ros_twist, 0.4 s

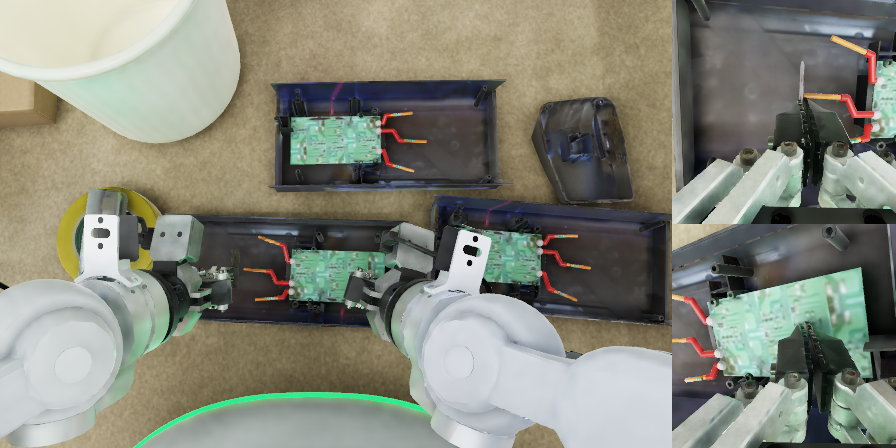R 364 5 29, 28 33 -90, -23 -89 -39, 0. L 368 152 46, 27 -21 -94, -4 -98 21, 0. Camera 301 1 713, 18 4 -98, 0 -100 -4

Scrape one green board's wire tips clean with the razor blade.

right_twist: {linear: {x: 0.000, y: 0.000, z: 0.000}, angular: {x: 0.00, y: 0.00, z: 0.00}}
right_gripper: {position: 0.000}
left_twist: {linear: {x: -0.067, y: -0.109, z: 0.006}, angular: {x: 0.00, y: 0.00, z: 0.00}}
left_gripper: {position: 0.000}
